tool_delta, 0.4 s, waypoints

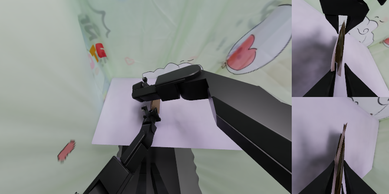R 51 530 330, 53 81 23, 84 -55 -1, 23. L 63 557 218, 30 39 87, 81 -59 -1, 21. Base. Camera 629, 0 87 50, 100 0 0

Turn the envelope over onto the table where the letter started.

R500520515494500498495 L479522483497501494519 B500500500
